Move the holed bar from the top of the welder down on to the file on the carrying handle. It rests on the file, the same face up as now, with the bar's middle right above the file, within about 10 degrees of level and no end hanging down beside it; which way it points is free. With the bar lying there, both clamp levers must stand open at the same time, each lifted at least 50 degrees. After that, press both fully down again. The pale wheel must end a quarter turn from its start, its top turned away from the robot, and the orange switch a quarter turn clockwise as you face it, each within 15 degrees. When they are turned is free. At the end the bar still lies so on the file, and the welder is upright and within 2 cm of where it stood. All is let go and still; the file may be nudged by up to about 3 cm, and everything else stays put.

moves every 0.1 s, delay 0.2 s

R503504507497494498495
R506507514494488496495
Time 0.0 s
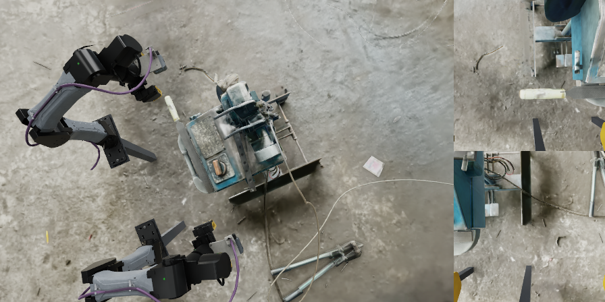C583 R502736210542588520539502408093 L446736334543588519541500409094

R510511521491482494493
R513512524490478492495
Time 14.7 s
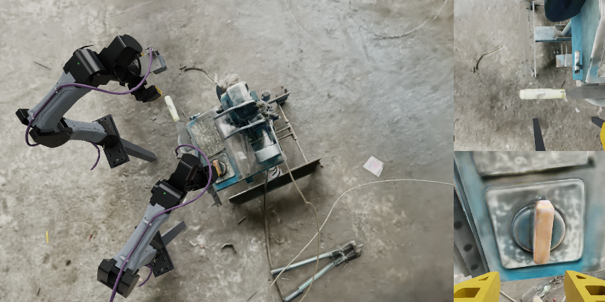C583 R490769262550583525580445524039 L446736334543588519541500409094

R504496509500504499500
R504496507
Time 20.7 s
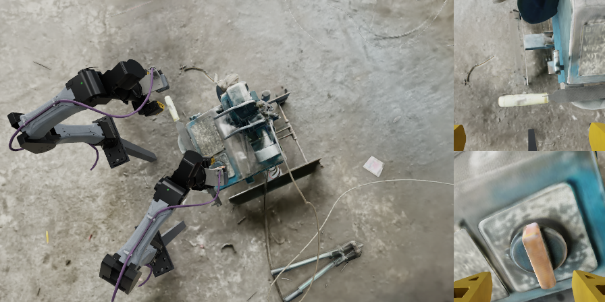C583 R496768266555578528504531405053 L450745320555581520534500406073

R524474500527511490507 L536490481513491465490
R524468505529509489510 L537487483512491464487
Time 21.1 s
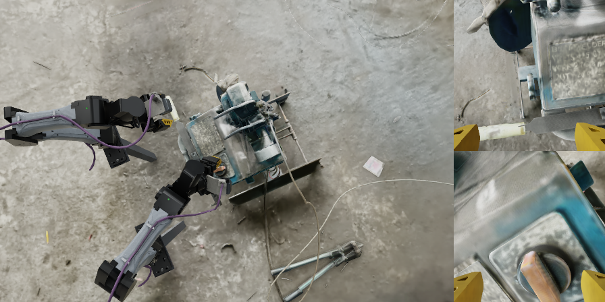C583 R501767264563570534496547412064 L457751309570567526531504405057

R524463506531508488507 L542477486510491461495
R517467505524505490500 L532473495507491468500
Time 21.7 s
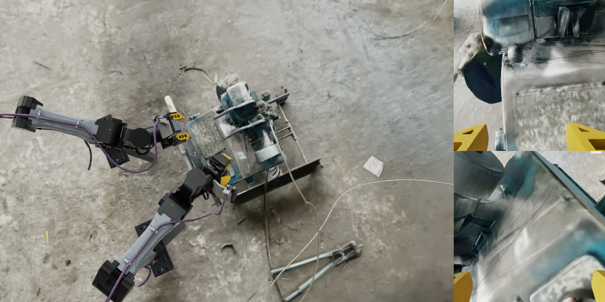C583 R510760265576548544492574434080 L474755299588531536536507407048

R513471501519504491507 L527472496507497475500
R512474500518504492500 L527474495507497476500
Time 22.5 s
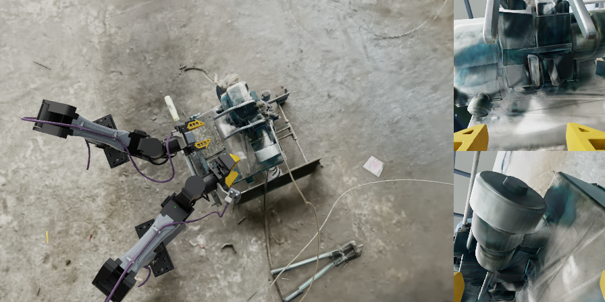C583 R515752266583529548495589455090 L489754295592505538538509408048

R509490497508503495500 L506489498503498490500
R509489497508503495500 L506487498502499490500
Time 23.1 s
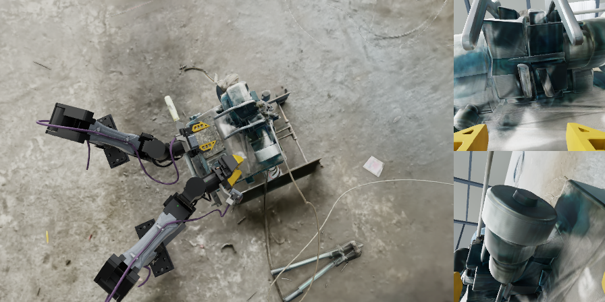C583 R518750266585521547496593465091 L493755294592497539539510408048

R503495497 L501487499500499494500
R503496497 L501489499500499495500
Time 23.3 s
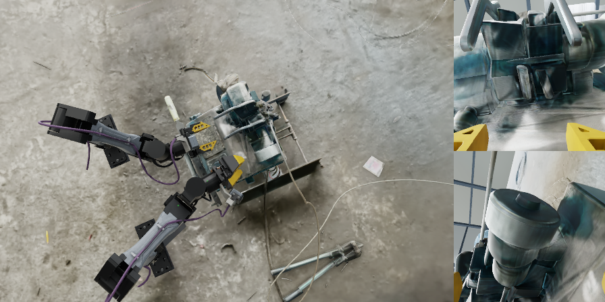C583 R519750266586520547496594466091 L493755294592496539539510408048

R503497497 L500489499500499496500
R502497497 L500491500500499496500
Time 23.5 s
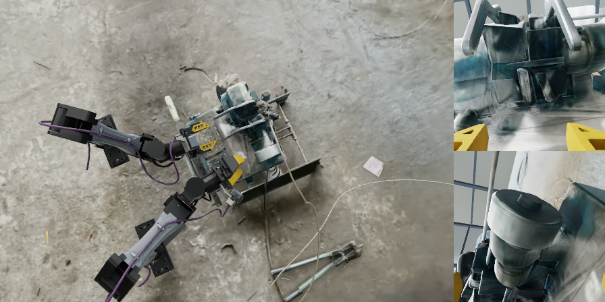C583 R519749266586520547497594467091 L493754294592495539539510408048

R501498499 L501492500500499497500
L501494500
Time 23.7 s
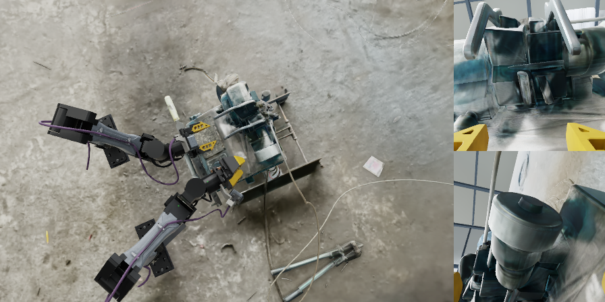C583 R519749266587518547497595468091 L493753293592493539539509408048

L501496500
hold
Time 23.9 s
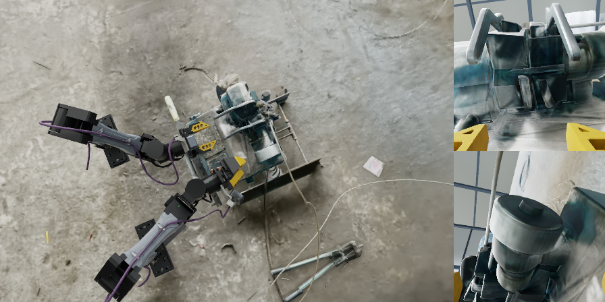C583 R519749266587518546498595468091 L493752293592492539540509409048

hold
hold
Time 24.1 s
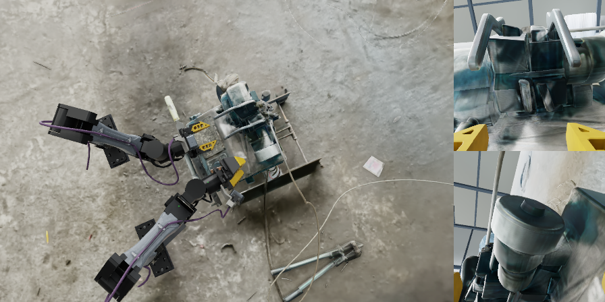C583 R519748266587518547498595468091 L493751293591491540540508409048

hold
R506498504505500502500 L508499503
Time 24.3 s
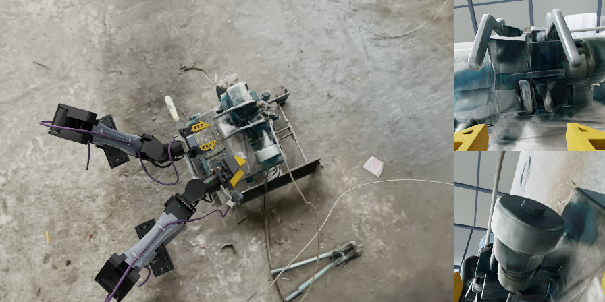C583 R520749265587518546498595468091 L493751293591491540540508409048

R513497507511501504500 L516498506
R520497510517502506500 L526497511
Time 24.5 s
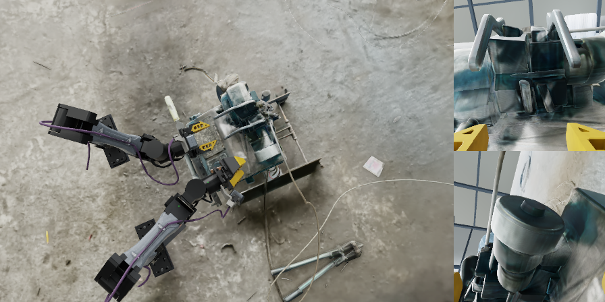C583 R520749265587518546498595467091 L494751293591491540540508409048

R523492514521503506500 L531499514
R526485518524502504500 L531501514501503503500
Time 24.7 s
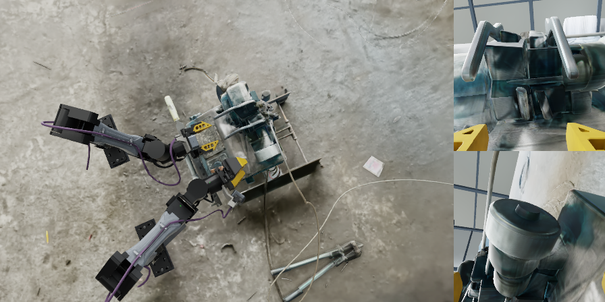C583 R522752265587520545494595470091 L497749294591489541542507409048

R529481520524502503500 L529504509501504504500
R529486520519501501500 L520507504501505505500
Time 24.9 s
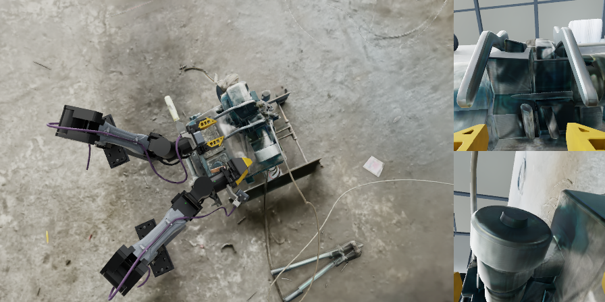C583 R526753267587519545490597478091 L502747298589488543544506410048

R528494520513500500500 L514505500500505504500
R519493516510499499500 L507497498499505502500
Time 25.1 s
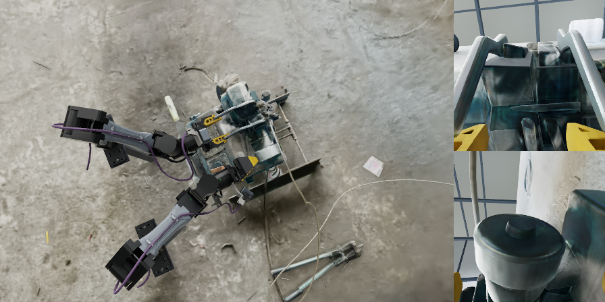C583 R531753269588517545488598487091 L505747299590489543544507410048

R512494512507499499500 L504490498499504499500
R506494508505499500500 L502481498498504496500
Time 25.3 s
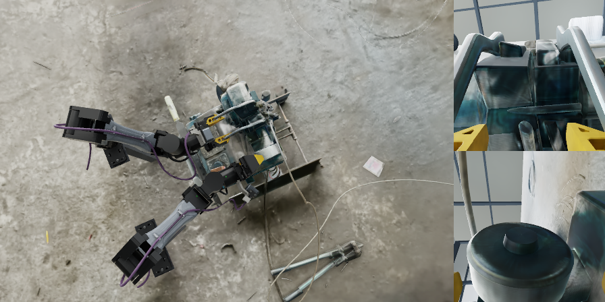C583 R535753272588514545489599491091 L506748299590490542543508410048

R504494507504499500500 L500472498498504493500
R503494506504499500474 L498460498497504492500
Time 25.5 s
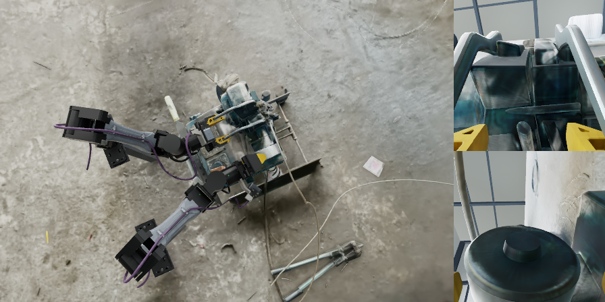C583 R535753272588513545490599492091 L506748299590491542543508410048

R503494506503499500474 L497448498496504490500
R503496506503499501485 L497439499495504492500
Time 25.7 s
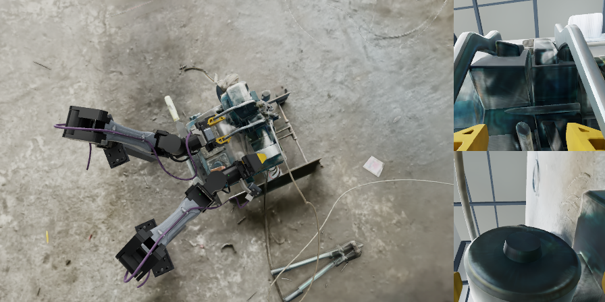C583 R535753272588512545490599492086 L506748299590491542543509410048

R503499505502499502490 L498430499494504492500
R503498506499499508490 L500427500494504492500
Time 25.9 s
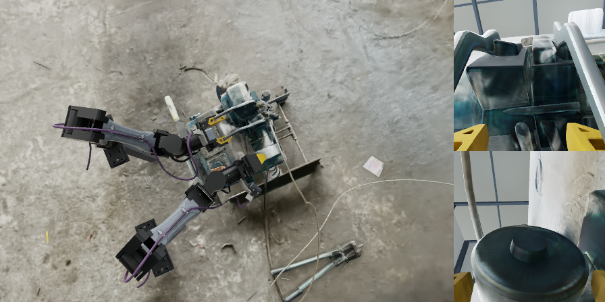C583 R535752272588511546491599493076 L507747299591495542542511410048

R504497506496499515490 L501429501493503493500
R504496506493499521490 L502440502493503497500
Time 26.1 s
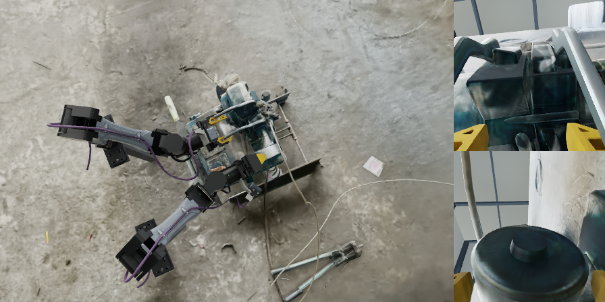C583 R535752272588511546491599493076 L508741299591497542542510410048

R505497506492499525490 L503450503494503500500
R505497506492499525490 L503456504494503502500
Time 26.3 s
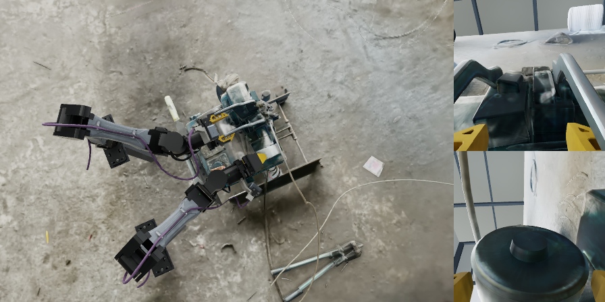C583 R535752272588518545485598491076 L509736299591497542542509410048

R505497506493499525490 L504458505494503503500
R505498506493499524490 L507459506493503504500
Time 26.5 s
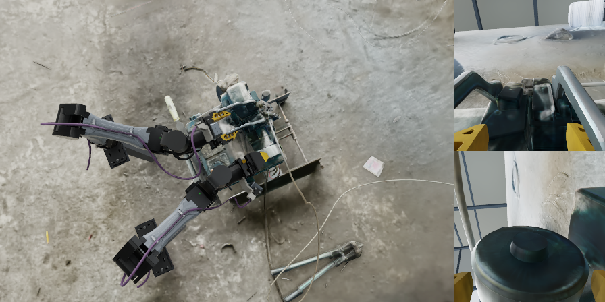C583 R536751272584534542470594484076 L511731299590502543543509410048

R505498506493499524490 L510459508493503504500
R505499506494499523490 L514461509493503503500
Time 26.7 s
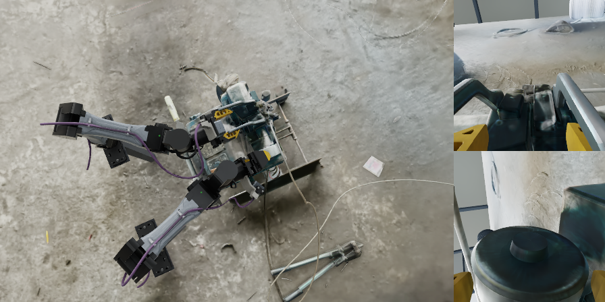C583 R536751273581543541462590480076 L512728300590506543542510410048

R505499506494499523490 L516465509493502503500
R505500506494500523490 L510473507494502501500
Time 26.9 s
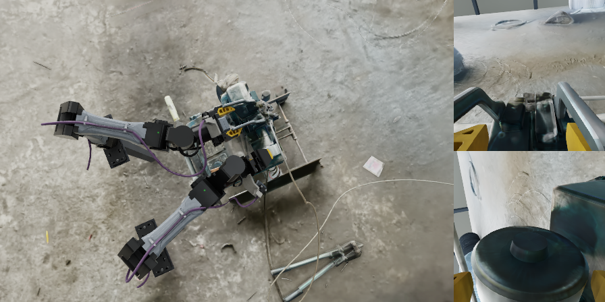C583 R536750273573558537448582475076 L515723301590513543541511410048

R505500506494500523490 L504478504495502498500
R505501506497501515490 L493483499496502496500
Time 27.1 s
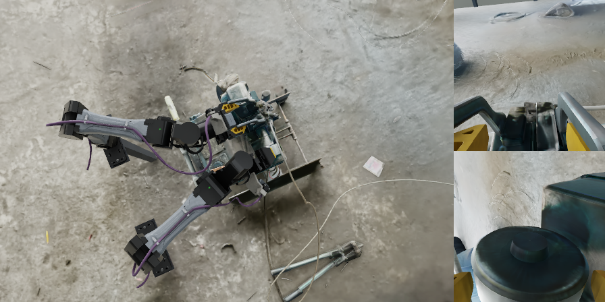C583 R537750273567565535441576471076 L517722302589517543541511410048

R503501506500501508490 L486486497496502496500
R502500506503501503514 L478488493496502497500
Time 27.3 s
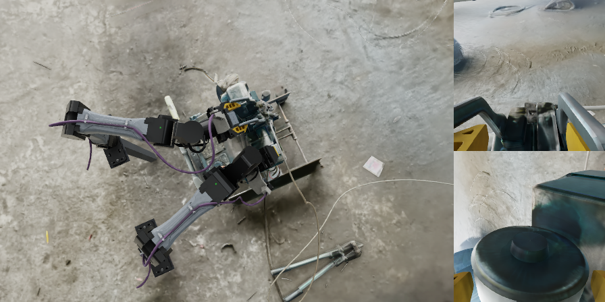C583 R537750273559574532433567468076 L517721302588519542541512409048

R501498505503501502507 L469491492497501499500
R498497503505501495510 L463486490497501499500
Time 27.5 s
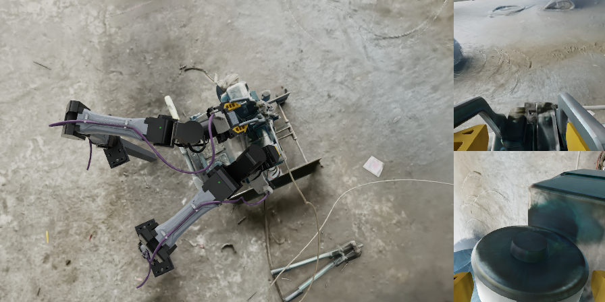C583 R537750273556577531431564467078 L517721302589519542541511409048

R495494500507501490500 L464486489497501500500
R493493497507502490500 L472492495497499502500
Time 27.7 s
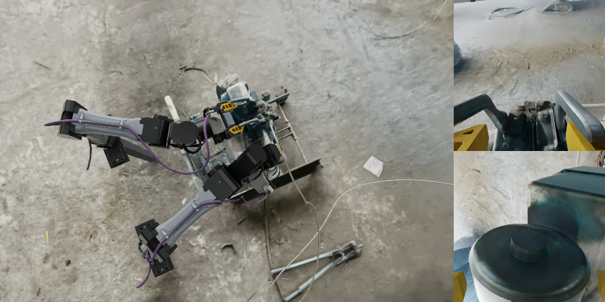C583 R537750274556576532431565467085 L513719300590518541540510409048

R493488495507502487505 L475495498497498502500
R493490495506502487505 L477497500498498503500
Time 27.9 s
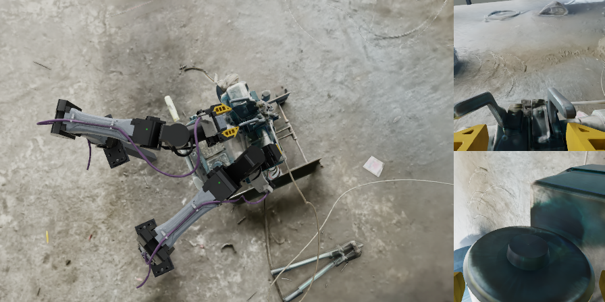C583 R538752274559572535434569470088 L510715297591517539538510408048

R494490497505502486500 L478496499498498503500
R494489497506502483500 L481496501498498502500
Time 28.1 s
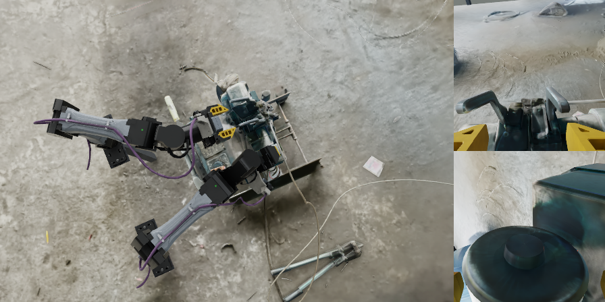C583 R537752274563568538438573473091 L508714297590517539538510408048

R494490498507502480500 L484496503497498501500
R494491498508502478500 L487497505497498500500
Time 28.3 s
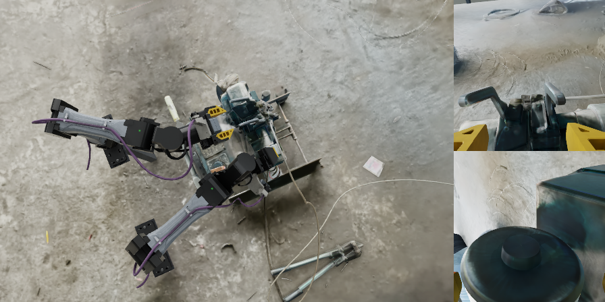C583 R537753273567562540442578475092 L506714296590518539538510408048

R495491498508501478500 L487496505497498500500
R496492499509501478500 L488496505497498500500
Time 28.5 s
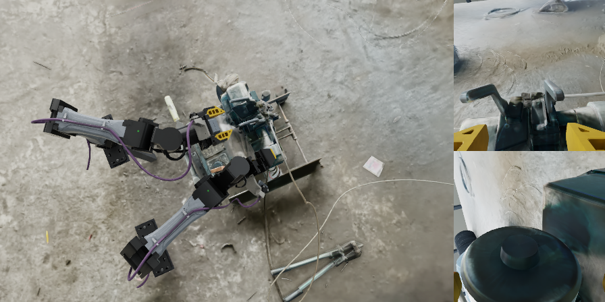C583 R536753273573554542450584479092 L506714295590519539538511408048

R496492500509501477500 L488496505497498500500
R496492500509501477500 L489496504
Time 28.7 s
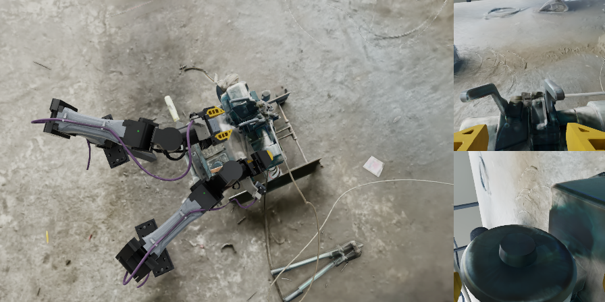C583 R536753272578544544460590483093 L505714295590519539538510408048

R496492501509501477500 L493498503
R496491501507501484500 L497502501
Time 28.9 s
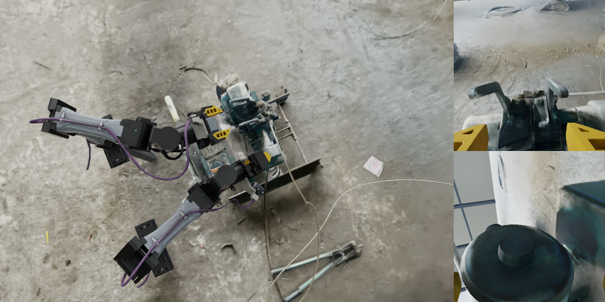C583 R536754272583530546472595488093 L503713296590519540539508408048

R498492502504502490500 L501505500
R500494502502502495500 L502505500
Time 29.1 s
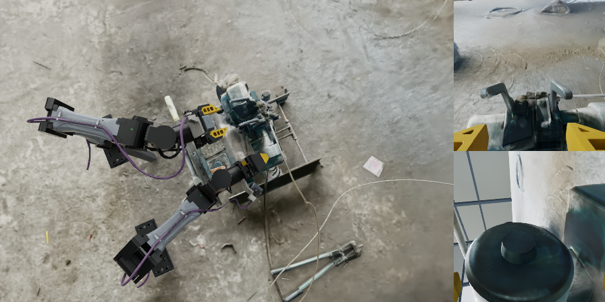C583 R535753272586520548482598492093 L502712297590519540540507409048

R500495503501502497500 L502504500
R499499503 L502503500
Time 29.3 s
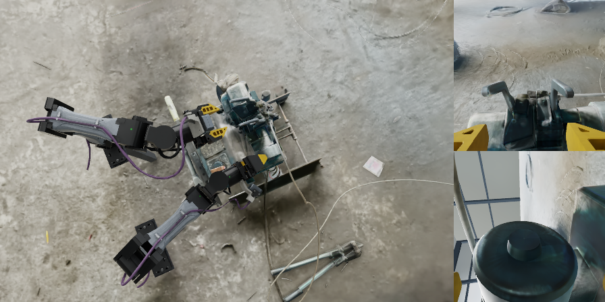C583 R535753272586517547484599493093 L502712297589519541540507409048

R499501503 L502503499
R499502503 L502503499
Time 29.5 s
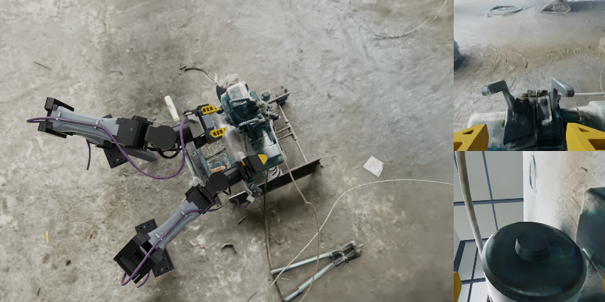C583 R535752272587515547486599494093 L502712297589519541540507409047

L502503500
L502503500
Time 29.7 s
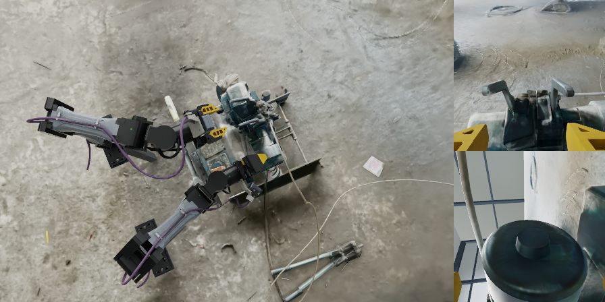C583 R535752272587515547486599494093 L502712297589519541540507409047

L502503500
L502503499
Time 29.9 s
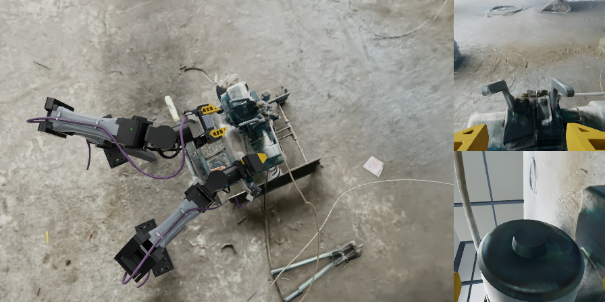C583 R535752272587515546486599493093 L502712297589519541540507409047

L502503499
L502503499
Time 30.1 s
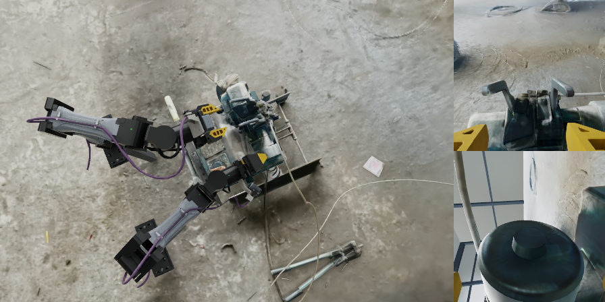C583 R535752272588515546486599493093 L502712297589519541540507409047

L502503499
R503499502 L506495501
R507500504 L510487502501500502500
R508499505 L515477503500500503500
R508496505 L515468503
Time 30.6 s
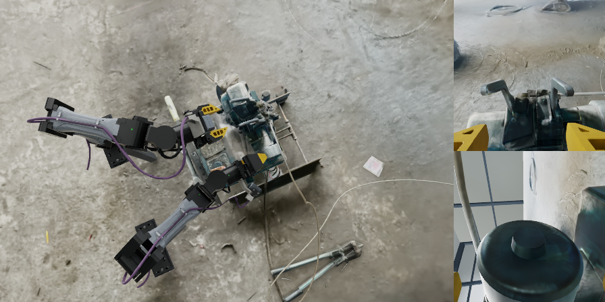C583 R535753272587516546486599493093 L503712296589520541540508409047

R506497503 L518474509499501503500
R505497502 L523486513499501505500
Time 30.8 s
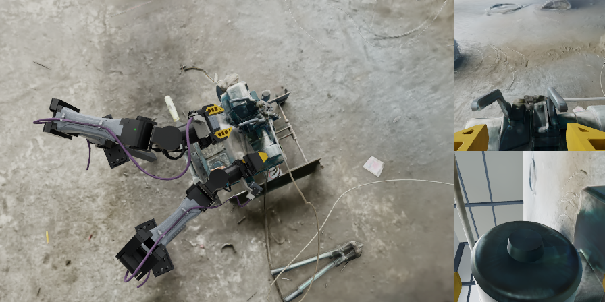C583 R536753273588515546486599493093 L506709296589520541540508409047

R504496501501499500473 L530501514499502507500
R504497501500499500473 L535512513499503508500
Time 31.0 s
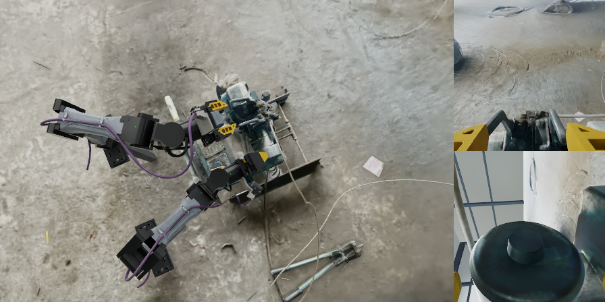C583 R536753274588515546486599493093 L509703298588519542542507409047

R504496500501499500485 L532514510499504507500
R503499500500499501492 L529510508498504505500
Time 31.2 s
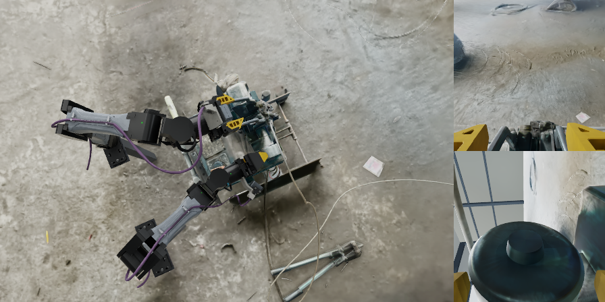C583 R536753274588514546487599494075 L515703302587523544543509410047

R503498501497499507492 L517505504499504503500
R503498501494499514492 L508502501499504501500
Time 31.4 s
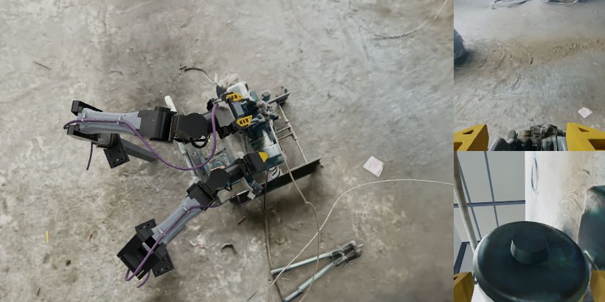C583 R536753274588514546487599494075 L519706304586526544543510410047

R504498501491499520490 L499505498499504502500
R504498501490499523490 L496508497498503503500
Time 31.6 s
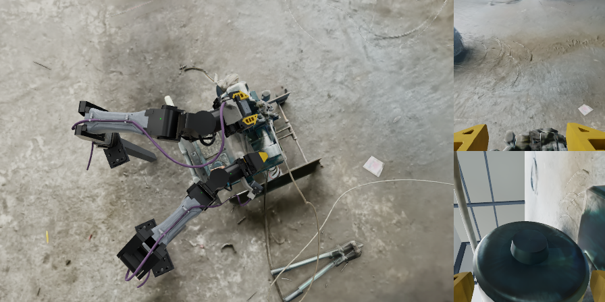C583 R536753274587516546485599493075 L522707305586527543542510410047

R503498501490499524490 L493513497498503504500
R503498501491498524490 L489517496498502506500
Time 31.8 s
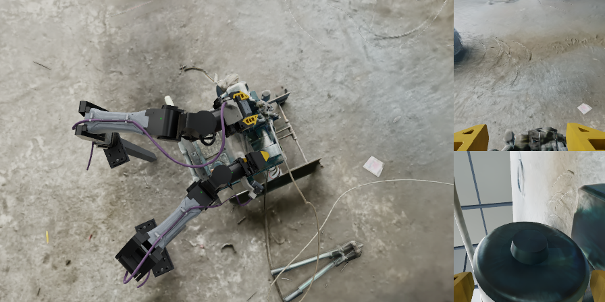C583 R536752274586527544476596489075 L522708304586528543542510410047

R504498501491498523490 L482525494499502508500
R504498501492498523490 L477533492499502510500
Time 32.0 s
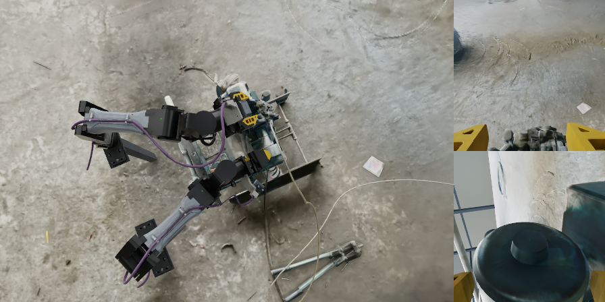C583 R537752274581543541461590483075 L522709304586528542541509409047

R504498501492498522490 L473540492499502512500
R504499502493498522490 L473545493500501512500
